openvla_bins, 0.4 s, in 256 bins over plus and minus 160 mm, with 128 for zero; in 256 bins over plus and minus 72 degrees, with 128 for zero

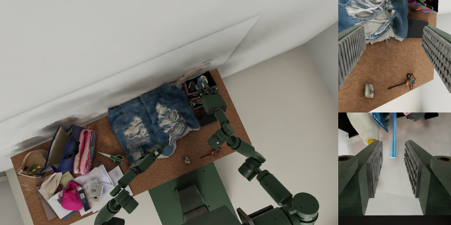R 178 -154 1299, -23 -66 71, -97 13 -20, 23. L -40 167 1243, 52 -44 73, 66 -34 -67, 55. Camera 1458, 0 -10 -100

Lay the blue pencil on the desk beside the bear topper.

124 118 141 128 128 128 72 128 128 128 128 128 128 174
